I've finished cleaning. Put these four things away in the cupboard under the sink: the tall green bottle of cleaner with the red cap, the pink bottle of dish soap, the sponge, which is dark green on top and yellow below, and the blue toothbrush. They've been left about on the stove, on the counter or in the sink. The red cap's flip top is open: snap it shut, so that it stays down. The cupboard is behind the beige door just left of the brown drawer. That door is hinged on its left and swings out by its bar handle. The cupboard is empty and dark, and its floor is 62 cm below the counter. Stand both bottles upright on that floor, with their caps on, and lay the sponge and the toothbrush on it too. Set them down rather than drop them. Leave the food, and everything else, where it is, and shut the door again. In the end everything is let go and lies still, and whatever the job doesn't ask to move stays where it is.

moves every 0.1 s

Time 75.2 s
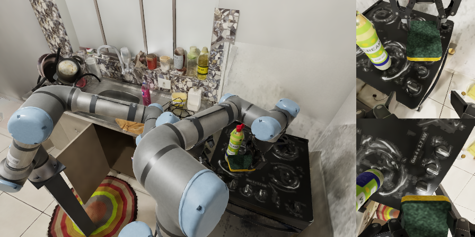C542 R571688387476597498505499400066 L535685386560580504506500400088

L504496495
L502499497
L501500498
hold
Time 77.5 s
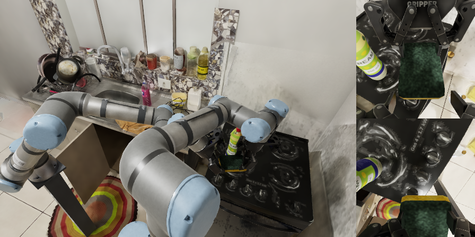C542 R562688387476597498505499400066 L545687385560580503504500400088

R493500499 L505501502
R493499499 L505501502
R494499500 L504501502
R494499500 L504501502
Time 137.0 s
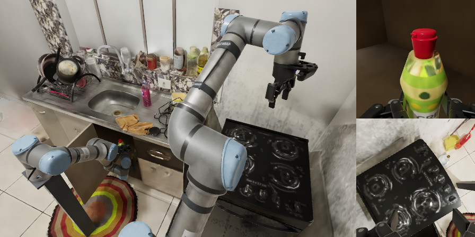C542 R595627411510598486420500441087 L366870568466538586593500537058

hold
hold
hold
L501499501
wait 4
L501501500
hold
L501503500
L500504499
L499506498
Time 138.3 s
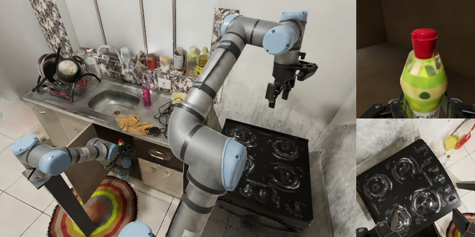C542 R595627411510598486420500441087 L367870568466538586593500537058

L499506498
L499505498
L499505498
L499505498
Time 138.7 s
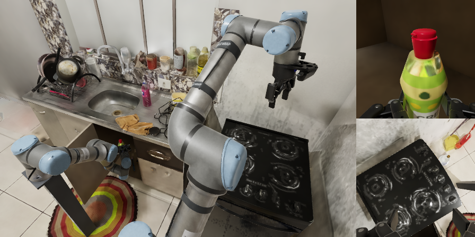C542 R595627411510598486420500441087 L367871568466538586593500537058

L499506499
L499505499
L499505499
L499504499
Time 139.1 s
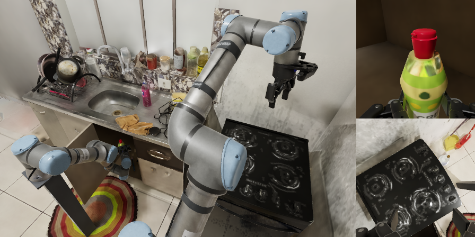C542 R595627411510598486420500441087 L367872568466538586593500537058

L499505498
L499505498
L499505498
L499505499
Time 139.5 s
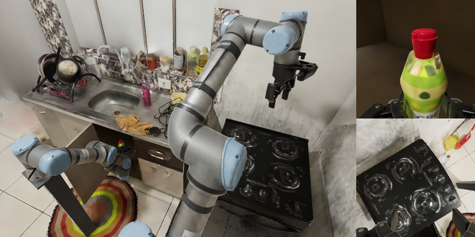C542 R595627411510598486420500441087 L367873568466538586593500537058

L499505499
L499505499
L499505499
L499505498
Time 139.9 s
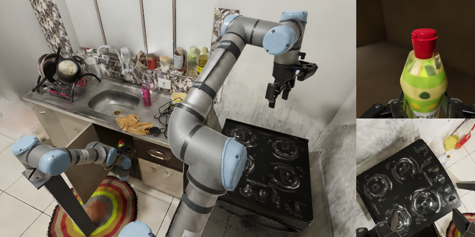C542 R595627411510598486420500441087 L367874569466538586593500537058

L499505498
L499506498
L500500500
hold
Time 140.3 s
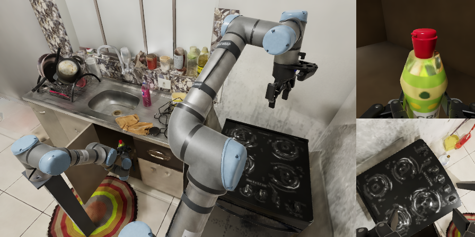C542 R595627411510598486420500441087 L367874569466537586593499537058

hold
L500498499
hold
hold
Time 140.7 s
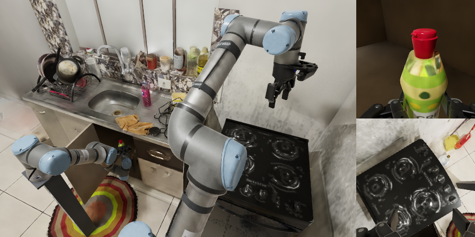C542 R595627411510598486420500441087 L367874569466538586593500537058

L500499500501500500530
L500499500501500500530
L500499500501500500530
L499500499500500500530
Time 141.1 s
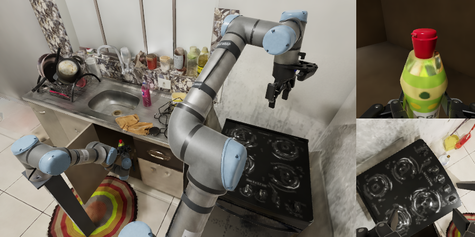C542 R595627411510598486420500441087 L367873569466537586593499537065

L499501498500500500530
L499501498500500500516
hold
hold
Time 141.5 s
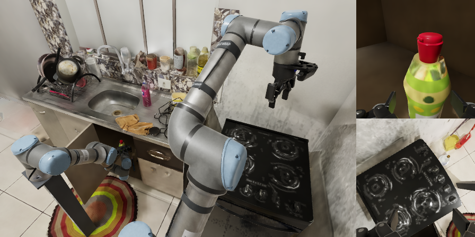C542 R595627411510598486420500441087 L367873568466537586593499537087

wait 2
L501501499
L503502494499501500500
L507504486498502499500
L511506475497503499500
L515505466496504498500
L517504455495505497500
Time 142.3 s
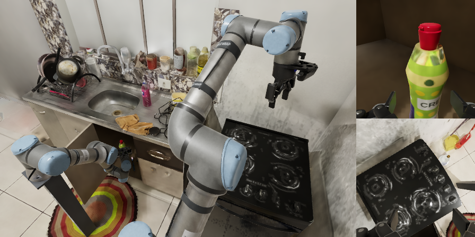C542 R595627411510598486420500441087 L369875563468540586594500535087

L518502444493506497500
L518498434492507496500
L517493425491508496500
L515486418491509496500
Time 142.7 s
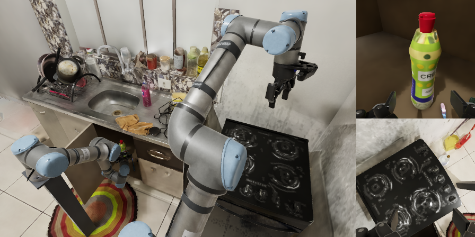C542 R595627411510598486420500441087 L373876547474546585595499530087

L512479412490509497500
L508471408490509497500
L504463407490508497500
L500455408490508497500
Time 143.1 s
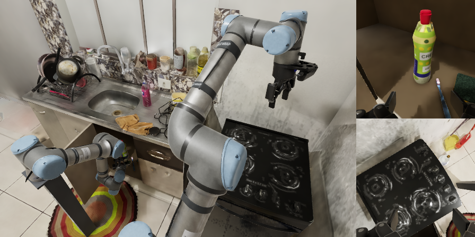C542 R595627411510598486420500441087 L375870525481554582597499523087

L496449410490508498500
L493444415490507498500
L491442421490507498500
L490442428491506499500
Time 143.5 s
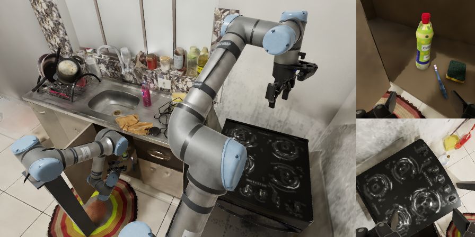C542 R595627411510598486420500441087 L373858504487561578599500517087

L490444437492505499500
L491449447493504499500
L493457458495503499500
L495467471496502499500
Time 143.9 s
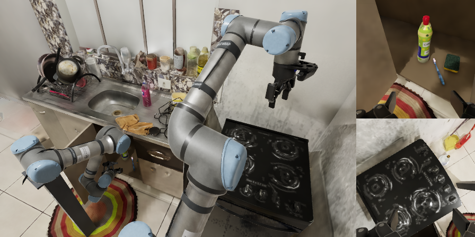C542 R595627411510598486420500441087 L371846490490566575599500513087

L497478482
L499487490
L500493496
L501496499
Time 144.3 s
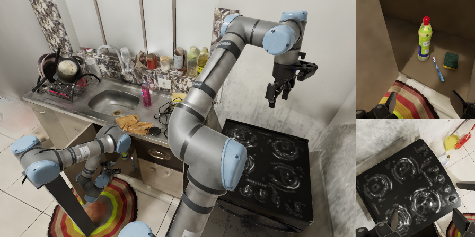C542 R595627411510598486420500441087 L370842487491567574599500512087

L501497500
L501498501
L501498501
hold
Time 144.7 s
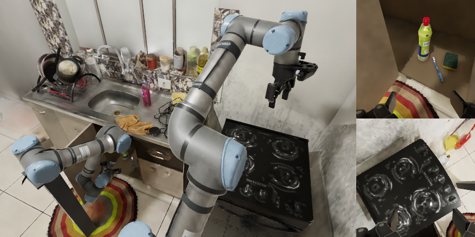C542 R595627411510598486420500441087 L370842487491567574599500512087

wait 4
L504490501
L508478502500501500500
L516456504500503501500
L523437505500504501500
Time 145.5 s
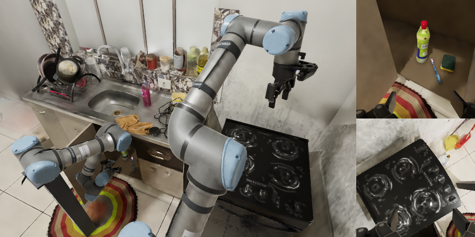C542 R595627411510598486420500441087 L372837487492567574599499512087

L528422506500505501500
L531413507500505500500
L524432505500504500500
L524430504501504500500
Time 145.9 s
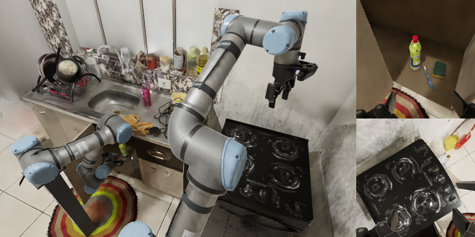C542 R595627411510598486420500441087 L379818489494567574600500508087

L524427504501505500500
L526419504501506500500
L528412505501507501500
L522431503501505501500
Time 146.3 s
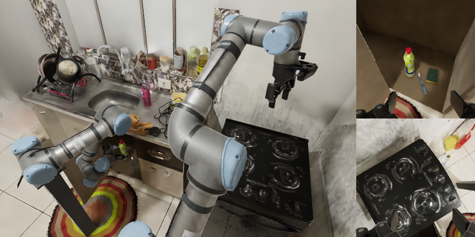C542 R595627411510598486420500441087 L385800491498566575600500503087

L522429502501506501500
L522427502502507500500
L523418501503508500500
L525411500503510500500
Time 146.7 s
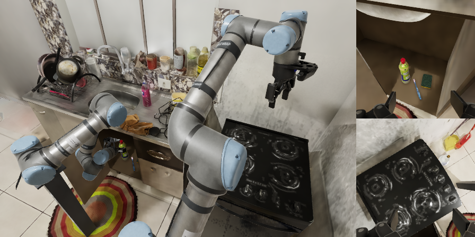C542 R595627411510598486420500441087 L390782491502565576600500498087

L519430499503508500500
L517428498504510500500
L516425497505512500500
L518417502505512500500
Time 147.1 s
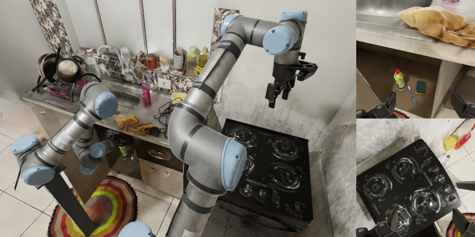C542 R595627411510598486420500441087 L395763491508562578599500490087

L521411507506512500500
L517430507504509500500
L518430513503507500500
L521428517503505500500
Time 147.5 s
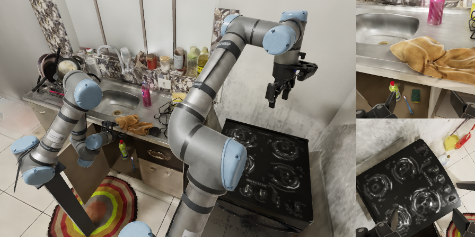C542 R595627411510598486420500441087 L400744493515559579598500481087

L524422522502504500500
L527416527502503500500
L522434522
L523433524
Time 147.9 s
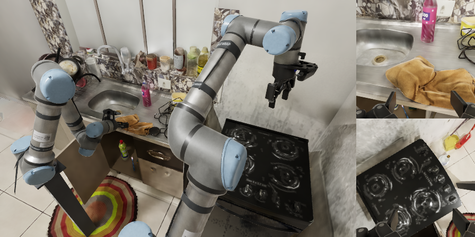C542 R595627411510598486420500441087 L406726499517558580598500479087

L525431526501502500500
L528425531
L531418534
L524436527
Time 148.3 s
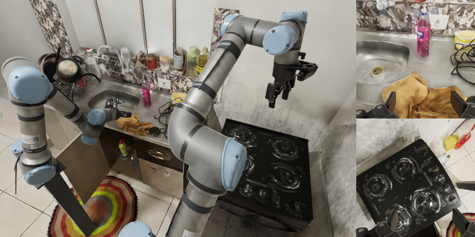C542 R595627411510598486420500441087 L412710506518558580597500477087

L516454519
L509473511
L504486506
L502494503
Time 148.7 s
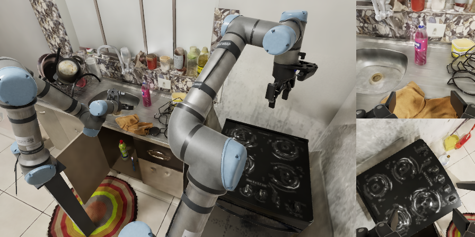C542 R595627411510598486420500441087 L415701509519557580597500477087

L501497502
hold
hold
hold
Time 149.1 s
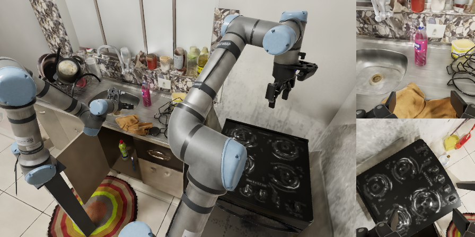C542 R595627411510598486420500441087 L416700509519557580597500477087

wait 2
L505502510
L518504538501500499500
L533509577503500498500
L544516616505500498500
L537515602505500498500
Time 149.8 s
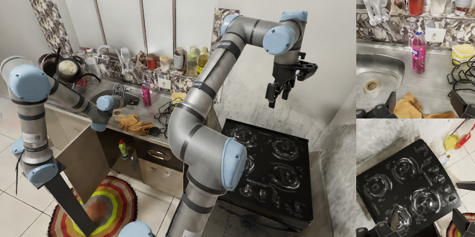C542 R595627411510598486420500441087 L422702524519556581597500477087

L534522617506500499500
L526527615506500499500
L519526602505500499500
L512521575504500500500
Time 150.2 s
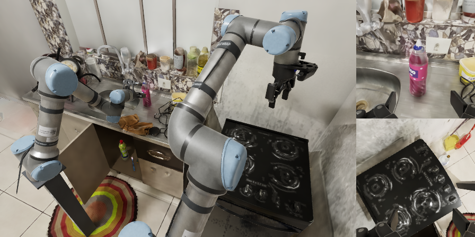C542 R595627411510598486420500441087 L430707551520552583597500477087

L506514547
L503508525
L501504512
L501502505
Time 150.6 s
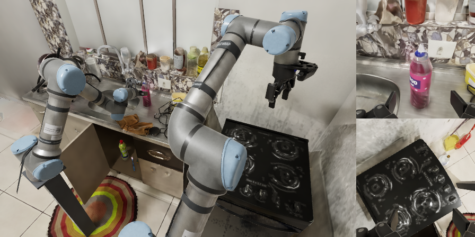C542 R595627411510598486420500441087 L431709560520550584597500477087

L501501502
hold
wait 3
L501503504
L503505509
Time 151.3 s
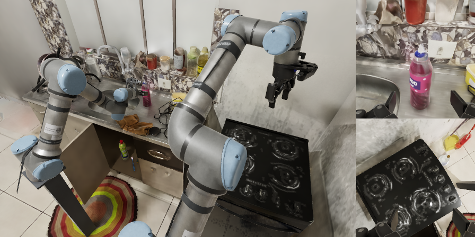C542 R595627411510598486420500441087 L431710560520550584597500477087

L504507514
L505509518
L505510520
L505509520
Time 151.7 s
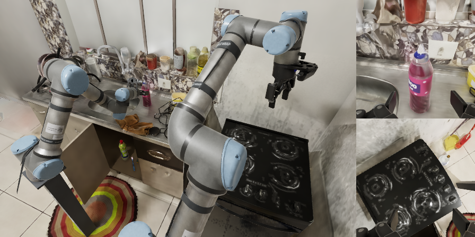C542 R595627411510598486420500441087 L432712564520550584597500477087

L505509521
L505509522
L505509522
L504509522
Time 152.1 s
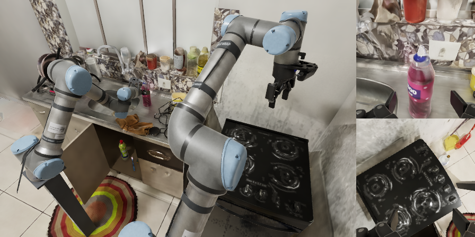C542 R595627411510598486420500441087 L433714569520550584597500477087

L504508521
L504507519
L504506517
L503505516
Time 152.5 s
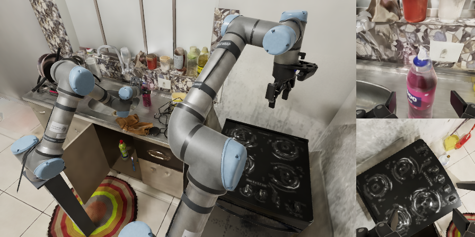C542 R595627411510598486420500441087 L434716574520550584597500477087

L503505514
L502504513
L502504511
L502503510
